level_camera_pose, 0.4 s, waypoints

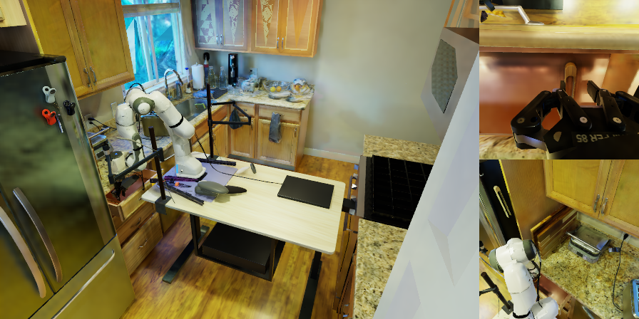R -786 1173 1524, -14 99 7, -37 1 -93, 39. Camera 1090, 0 50 86, 100 0 0
R303793631486599507463501407039

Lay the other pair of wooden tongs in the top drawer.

R307751627489599494438489422040
